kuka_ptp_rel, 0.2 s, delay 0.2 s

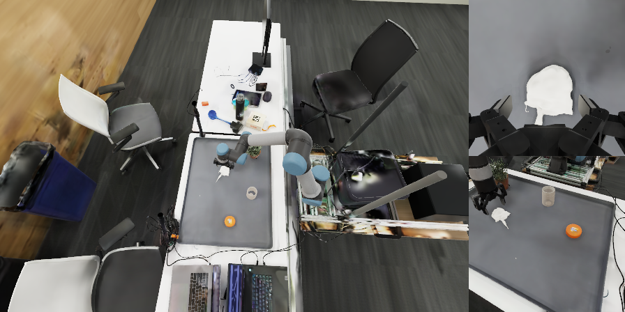R joints -198 -61 98 -128 -91 85, 634 -70 53, 0 -2 -100, -97 23 -1, 85. Camera 519 569 1502, 3 -45 -89, -100 -7 0

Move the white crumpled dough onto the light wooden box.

GRIP(85.0)
